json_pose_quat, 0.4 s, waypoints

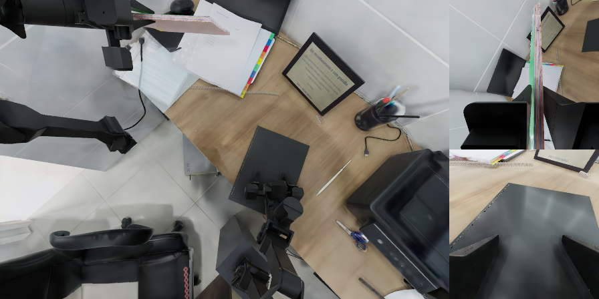R 290 -160 18, 64 54 -55, 65 -76 0, 86. L 269 259 421, 78 -16 -60, -58 -53 -62, 7. Camera 137 -79 762, 14 14 -98, 70 -71 0
{"right": {"position": [0.290, -0.160, 0.018], "rotation": [0.164, -0.826, -0.302, -0.446], "gripper": 0.086}, "left": {"position": [0.269, 0.259, 0.421], "rotation": [0.150, -0.767, 0.460, -0.420], "gripper": 0.007}}

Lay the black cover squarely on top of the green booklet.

{"right": {"position": [0.289, -0.155, 0.009], "rotation": [0.165, -0.827, -0.301, -0.445]}, "left": {"position": [0.269, 0.258, 0.420], "rotation": [-0.013, -0.877, 0.167, -0.450], "gripper": 0.000}}
